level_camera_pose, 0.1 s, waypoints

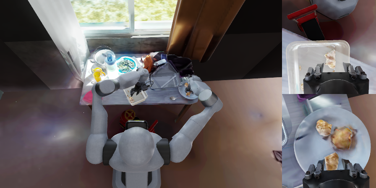R 504 1280 723, 18 96 20, 97 -14 -21, 47. L -33 1201 645, -24 97 -8, -86 -25 -44, 54. Camera 1317, 2 88 48, 100 -2 0
R626820431518596520597486479047 L492800411476597492414475456054

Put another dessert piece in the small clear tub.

R625814431518596520597487479047 L492800411476597492414475456053
